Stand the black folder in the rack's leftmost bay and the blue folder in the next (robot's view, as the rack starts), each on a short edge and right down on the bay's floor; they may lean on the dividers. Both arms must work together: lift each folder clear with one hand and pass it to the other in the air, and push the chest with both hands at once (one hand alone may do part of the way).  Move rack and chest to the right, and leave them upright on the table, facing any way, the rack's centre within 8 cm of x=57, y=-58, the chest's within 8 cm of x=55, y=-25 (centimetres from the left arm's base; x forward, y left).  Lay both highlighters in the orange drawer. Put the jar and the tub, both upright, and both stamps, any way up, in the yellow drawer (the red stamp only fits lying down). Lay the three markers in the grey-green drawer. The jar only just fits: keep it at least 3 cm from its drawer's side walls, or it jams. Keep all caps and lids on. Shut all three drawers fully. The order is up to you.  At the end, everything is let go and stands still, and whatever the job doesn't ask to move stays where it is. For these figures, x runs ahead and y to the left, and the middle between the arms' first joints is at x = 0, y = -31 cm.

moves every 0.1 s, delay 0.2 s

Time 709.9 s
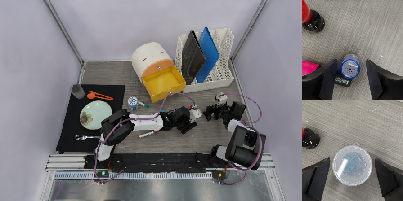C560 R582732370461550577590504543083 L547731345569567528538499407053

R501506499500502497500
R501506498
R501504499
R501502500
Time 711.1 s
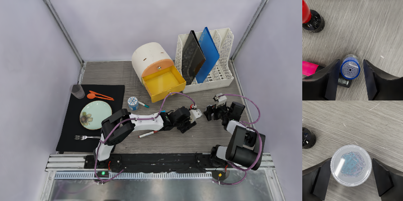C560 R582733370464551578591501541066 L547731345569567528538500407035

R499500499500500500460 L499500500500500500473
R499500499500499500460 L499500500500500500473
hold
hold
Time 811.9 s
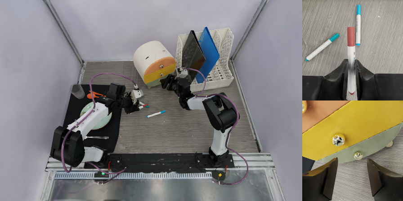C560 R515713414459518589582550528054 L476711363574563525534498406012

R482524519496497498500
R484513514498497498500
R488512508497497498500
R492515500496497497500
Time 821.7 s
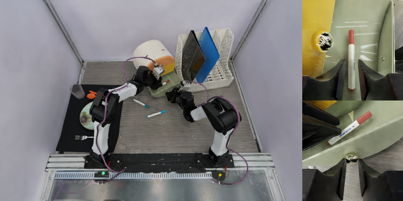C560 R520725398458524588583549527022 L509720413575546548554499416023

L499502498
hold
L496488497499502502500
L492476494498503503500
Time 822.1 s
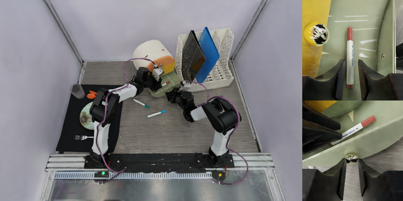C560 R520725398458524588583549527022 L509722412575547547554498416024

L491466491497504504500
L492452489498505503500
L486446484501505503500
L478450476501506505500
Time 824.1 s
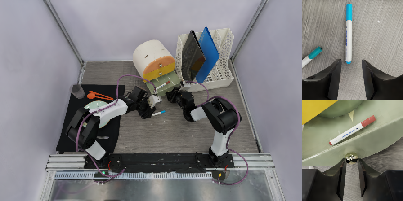C560 R520725398458524588583549527022 L491728362560578517534495406037

L500498502
L500498501
L500498500
L500498500
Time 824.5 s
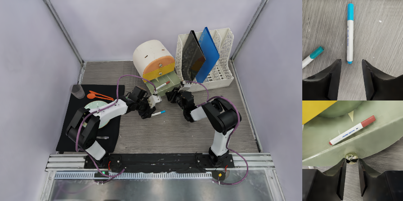C560 R520725398458524588583549527022 L491728362559578518534497406037

L500498500
L500498500
L500498500
L500498500
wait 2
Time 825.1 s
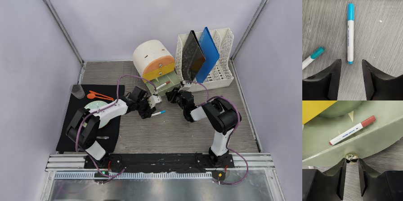C560 R520725398458524588583549527022 L491727362559578519533498406037

hold
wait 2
L513503508502500498500
L526506517505500496500
L531517516504500497500
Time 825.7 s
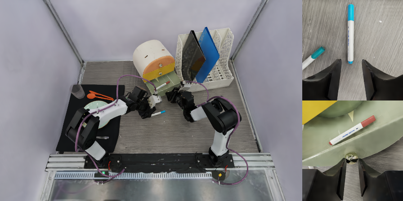C560 R520725398458524588583549527022 L491727362559578519533498406037

L530530514501501499500
L521529510498499501500
L514523508497499501500
L509514508
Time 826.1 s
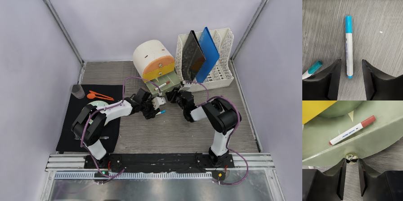C560 R520725398458524588583549527022 L497733364561577519530500404037

L507509508499498500500
L506506507
L505505506
L505504505
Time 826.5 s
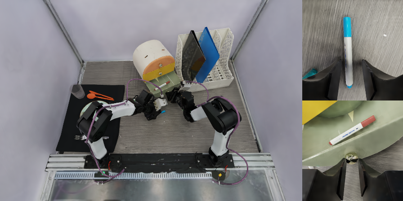C560 R520725398458524588583549527022 L498738364560578518529499404037

L505504505
L504504504
L501504501
L499505498
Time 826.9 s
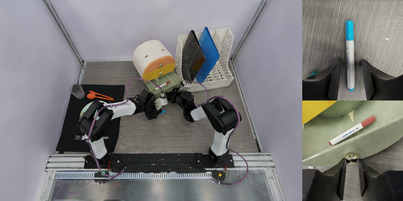C560 R520725398458524588583549527022 L500738366560578518530499405037

L498505497
L498504497
L498504497
L497504497
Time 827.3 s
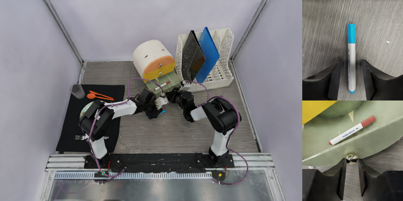C560 R520725398458524588583549527022 L500738366560578519531499405037

L498504497
L498504497
L498504497
L498504497
L498504497498500501462
L498504497498500501462
L497504497498500501475
L496504496498500501489
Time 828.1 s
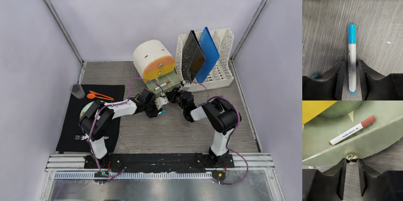C560 R520724398458524588583549527022 L501738366560577519531499405018

L496504496498500501489
L496504496498500501489
L493493493496502502490
L490482490495504503490
L490466492495505502490
L492451494497505500490
L486440510500502496490
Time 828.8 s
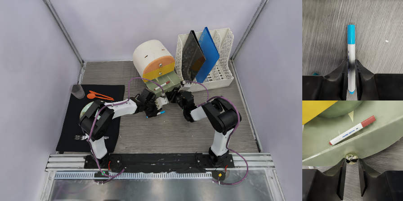C560 R520724398458524588583549527022 L500738365558580516531496405012

L484430527503499493490
L480417546507494489490
L477410554509492487490
L487402570516489485490
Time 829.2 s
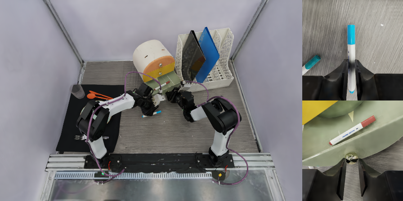C560 R520724398458524588583549527022 L493730366554584509533489406012

L497396583523487483490
L520414585524487483490
L535441580520488484490
L552479562513491487490
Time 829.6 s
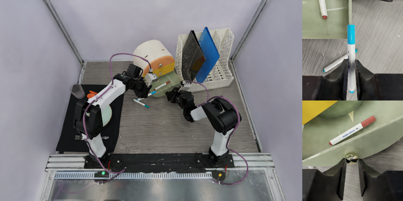C560 R520724398458524588583549527022 L487707387559576526546495411012

L564498552510492488490
L559499537510496490490
L549492529511498491490
L528475526513499491490
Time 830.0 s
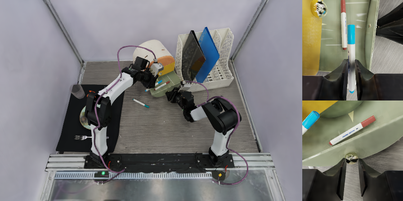C560 R520724398458524588583549527022 L500712402561573532553493415012

L516469523513498492490
L510463522513498493490
L510458522514499492490
L510458521514499492490
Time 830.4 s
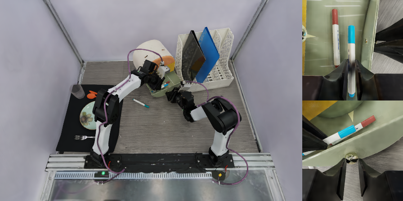C560 R520724398458524588583549527022 L507718403561573531553492416012

L510460520513499492490
L509463518512499493490
L507468514510499494490
L504476509507500496490
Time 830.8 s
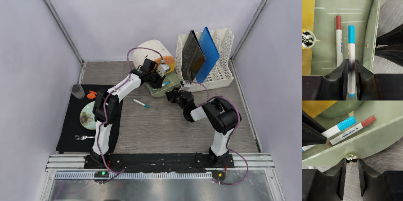C560 R520724398458524588583549527022 L509715406563570534553494416012

L501484503505500497490
L499487501503500499490
L499490499
L498496498
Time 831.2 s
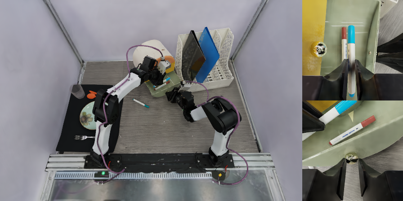C560 R520724398458524588583549527022 L510710409565565539553497416012

L498502498
L499505498
L499506498
L499506498
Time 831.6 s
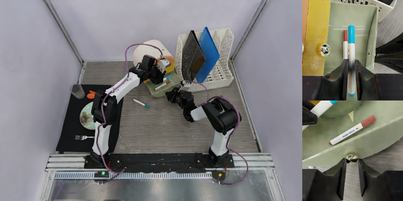C560 R520724398458524588583549527022 L510707409566563541554499416012

L499505498
L499505498
L499505498
L499505498
L499505498
L499504499
L500504499
L500504499
L500503500
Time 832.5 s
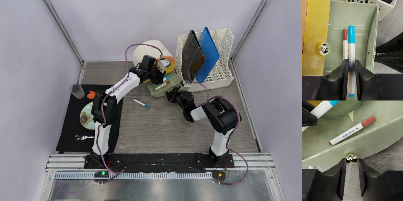C560 R520724398458524588583549527022 L510707409565564540554498416012

L500503500
L502517503501500499490
L504531506502500498490
L502538503501500499490
L501534502501500499490
L502522504
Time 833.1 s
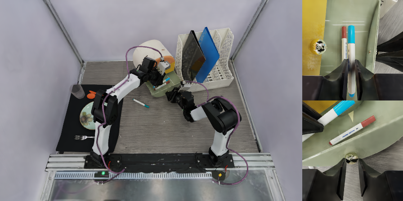C560 R520724398458524588583549527022 L510712408565565539554498416012

L503515505
L503508506
L503505506
L503506505501500499514
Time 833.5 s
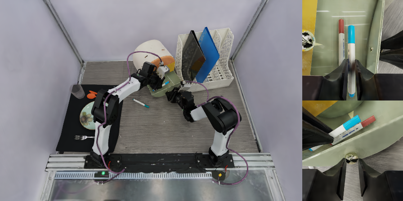C560 R520724398458524588583549527022 L509718407565565539554498416012

L502507504500500500513
L502507504500500500512
L502507503
L501506503
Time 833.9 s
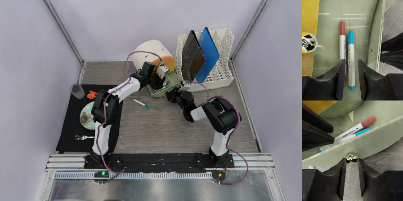C560 R520724398458524588583549527022 L509718408565564540554498416023

L501503502
hold
L497483497499503500500
L492468493498505502500
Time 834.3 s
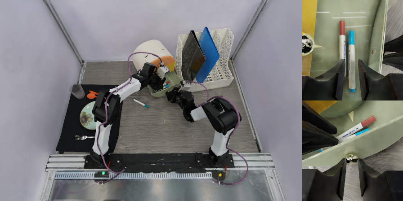C560 R520724398458524588583549527022 L510720408565565540554498416024

L491461487498510503500
L490459480499514504500
L477470465500522506500
L465476451502530508500
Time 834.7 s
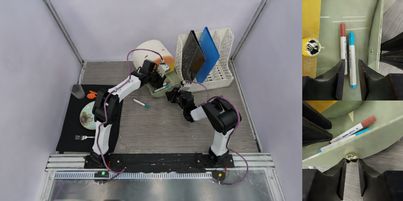C560 R520724398458524588583549527022 L509715408565566537550499414024

L453475441505537508508
L446477435507541509508
L447488445508544510510
L449499455509545512505
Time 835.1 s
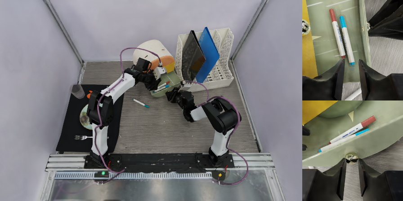C560 R520724398458524588583549527022 L499711399567571523529504404028

L447517466508546515506
L443527471508547517500
L448535478506546515500
L453543484504545513500
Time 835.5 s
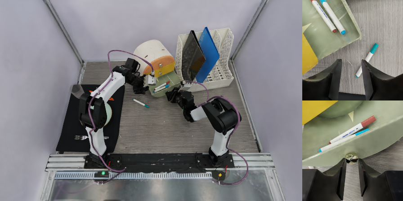C560 R520724398458524588583549527022 L483711392562578507490517402037

L467540487501536509500
L478531489500528506500
L489514487498518503500
L495502487498511501500
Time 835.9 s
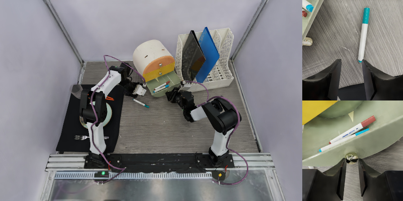C560 R520724398458524588583549527022 L469724392553585492454520413037

L497497487497506501500
L498496487495504501500
L497496486495503501500
L497496486494502501500
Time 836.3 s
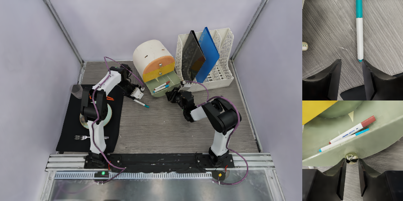C560 R520724398458523588583549527022 L468727392551586489445522420037

L497498486494501501500
L498499488494500501500
L498499492496500500500
L499499495
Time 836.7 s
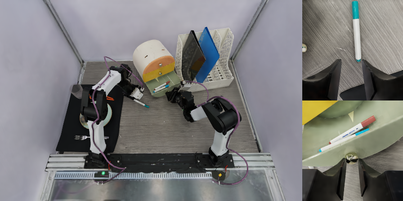C560 R520724398458523588583549527022 L468726390550586486443520420037

L500500497
hold
hold
hold
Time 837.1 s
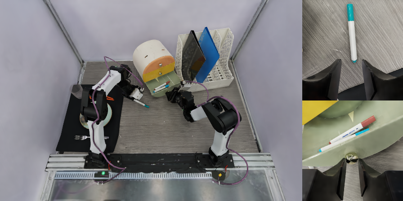C560 R520724398458523588583549527022 L467726389549586483443517420037

L506501503502496499500
L510503506505491498500
L512515501503490499500
L513524496501490499500
L518523496502494499500
L520522498503496499500
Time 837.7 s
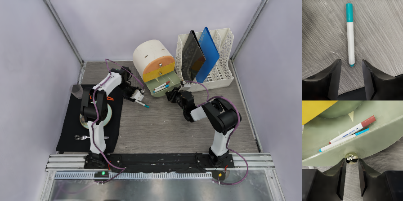C560 R520724398458523588583549527022 L468731387549586485447516417037

L518514501504498498500
L515510502504499499500
L509506502503499499500
L507506500
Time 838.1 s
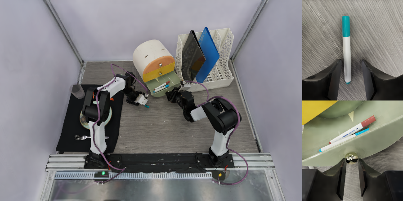C560 R520724398458523588583549527022 L472737385550586485448515416037

L506506500
L506506500
L506506500
L506506500
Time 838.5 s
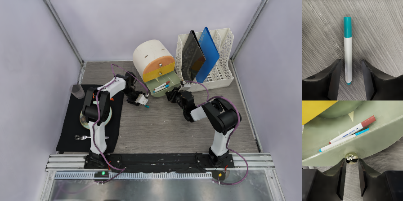C560 R520724398458523588583549527022 L472737385550585486449516415037

L505506499
L503507499
L502507498
L502507498
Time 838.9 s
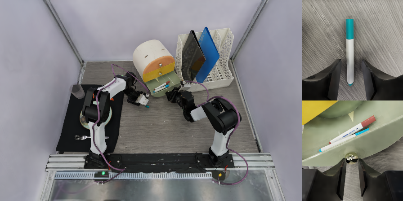C560 R520724398458523588583549527022 L473737385551585487449518416037

L502507498
L502507498
L501507498
L501507498
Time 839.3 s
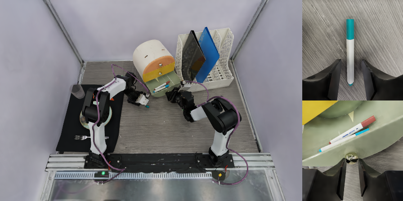C560 R520724398458523588583549527022 L473737385551585488450518416037

L501507498
L501507498
L501507498499500500462
L501507498499500500462
L501506498499500501475
L500504498499500501489
L499504498498500501489
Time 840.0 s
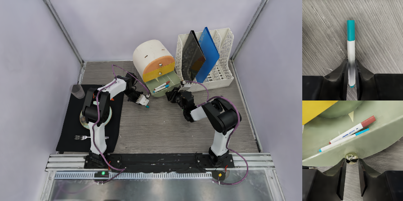C560 R520724398458523588583549527022 L474738385551585489449519416012

L499504498498500501489
L502488491494497500490
L505473484490495500490
L510455493494488497490
L514438504499481494490
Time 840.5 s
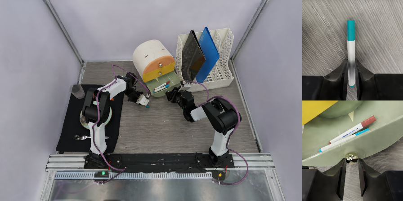C560 R520724398458523588583549527022 L474738385551585488450518415012

L519409516508471488490
L523381522515463484490
L534380530515456480490
L541393535512452477490
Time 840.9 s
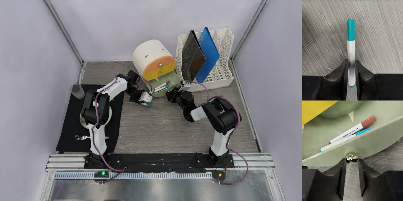C560 R520724398458523588583549527022 L478728383553584492464513407012

L544425548507450475490
L544450559504449475490
L544468571504451476490
L545480581505454477490
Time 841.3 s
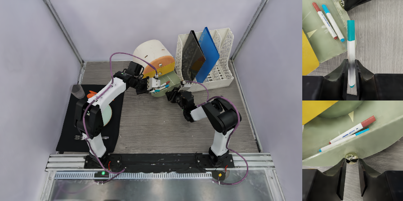C560 R520724398458523588583549527022 L492705389564574522505524403012

L535489572505464482490
L524490559505472487490
L510478541507482490490
L504465531509488491490
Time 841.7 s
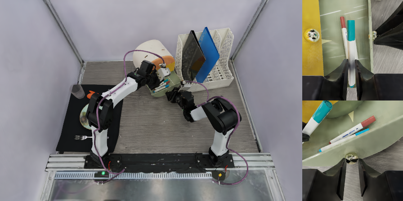C560 R520724398458523588583549527022 L505711404561568542542517411012

L501459523510492493490
L500460521510494494490
L500462519510495495490
L499465518510495495490
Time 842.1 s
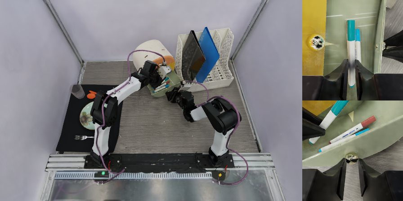C560 R520724398458523588583549527022 L507713408558567546550515415012

L499469516509496496490
L498475511507497497490
L498481506505498498490
L498486502503499498490
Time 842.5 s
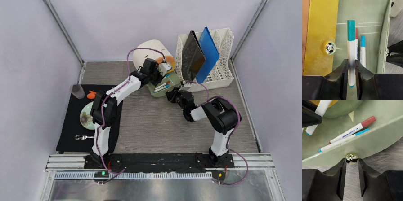C560 R520724398458523588583549527022 L508708412559563551553518417012

L498490500
L498491499
L499495499
hold
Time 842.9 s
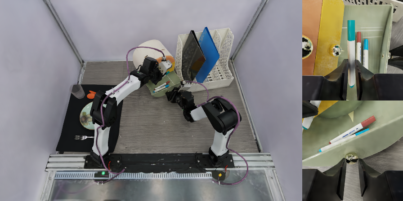C560 R520724398458523588583549527022 L508705413559560554555520419012

L499504499
L499505499
L499505499
L499505498
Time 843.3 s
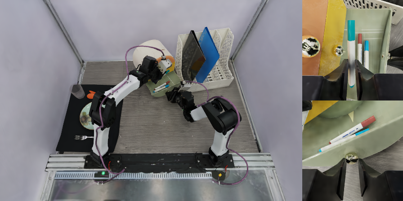C560 R520724398458523588583549527022 L508703413559559555555520419012

L500505498
L500505498
L500505498
L500505498
L503521503500501500490
L505535509502501499490
L504548508501501499490
L504555507499501501490
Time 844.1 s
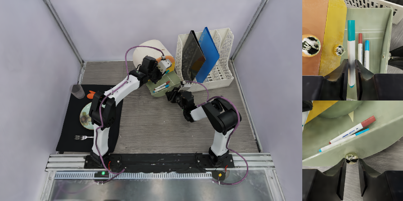C560 R520724398458523588583549527022 L508704413559559555555520419012

L503546506
L503533504
L502519503
L503512503
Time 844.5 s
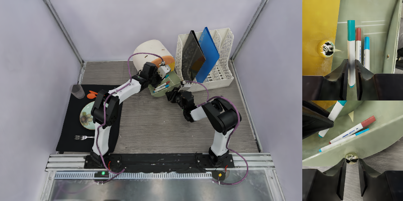C560 R520724398458523588583549527022 L508716414559560554555519419012

L502512502500501501514
L502513502499501501511
L501514501499501501510
L501513501
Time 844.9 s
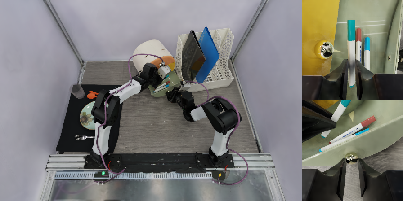C560 R520724398458523588583549527022 L508717414560559555555520419017

L501513501
L500514500
L499510499
L499505499
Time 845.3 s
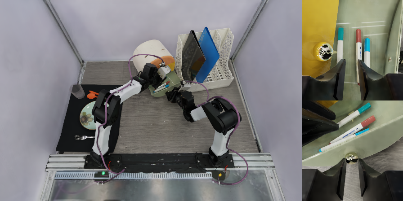C560 R520724398458523588583549527022 L509718415560559555555520419022

hold
L500497501
L500483495498499501500
L499468490496498502500
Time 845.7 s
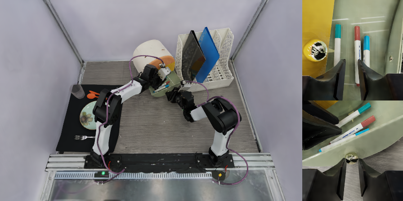C560 R520724398458523588583549527022 L508721414559560554555519418022

L501449493499497499500
L504430500506496494500
R495507512497500498490 L486438482505495495514
R490514525495500497490 L468450461502494497514
R483514539495500497490 L456466432497499501527
